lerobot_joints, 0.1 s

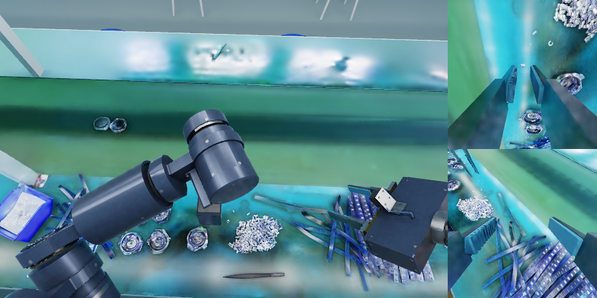R joints 140 -76 13 112 26 -71 -139, 405 -76 109, 46 51 -73, 75 -66 1, 74. L joints -128 -91 149 -90 -33 109 24, 420 211 40, 0 0 -100, -100 -2 0, 19. Camera 233 179 621, 50 2 -87, 4 -100 0
{"right_j1.pos": 140.4, "right_j2.pos": -76.0, "right_j3.pos": 12.7, "right_j4.pos": 112.2, "right_j5.pos": 26.0, "right_j6.pos": -71.4, "right_j7.pos": -138.6, "right_grip.pos": 80, "left_j1.pos": -127.5, "left_j2.pos": -90.6, "left_j3.pos": 148.8, "left_j4.pos": -89.7, "left_j5.pos": -33.1, "left_j6.pos": 108.9, "left_j7.pos": 24.3, "left_grip.pos": 20}

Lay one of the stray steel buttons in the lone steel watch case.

{"right_j1.pos": 140.4, "right_j2.pos": -76.0, "right_j3.pos": 12.7, "right_j4.pos": 112.2, "right_j5.pos": 26.0, "right_j6.pos": -71.4, "right_j7.pos": -138.6, "right_grip.pos": 80, "left_j1.pos": -126.1, "left_j2.pos": -91.5, "left_j3.pos": 147.8, "left_j4.pos": -88.9, "left_j5.pos": -31.0, "left_j6.pos": 108.8, "left_j7.pos": 25.2, "left_grip.pos": 21}
